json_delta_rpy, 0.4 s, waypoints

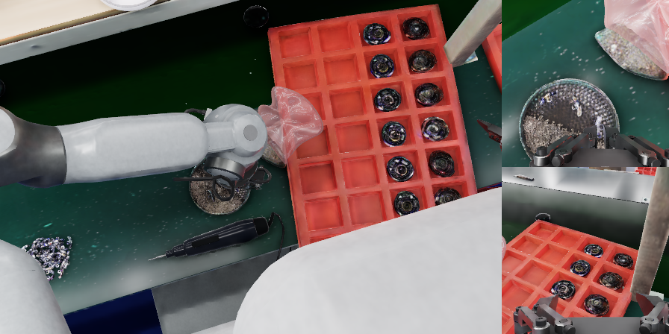R 287 -465 194, 74 28 -61, 35 -94 0, 89. L 319 -15 27, 0 0 -100, -49 -87 0, 10. Camera 104 25 1084, 22 -7 -97, -29 -96 0

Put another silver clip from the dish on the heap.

{"left": {"position": {"x": 1.1, "y": -0.2, "z": 14.6}, "rotation": {"roll": -0.1, "pitch": -0.2, "yaw": 0.0}, "grip": 0.00}}
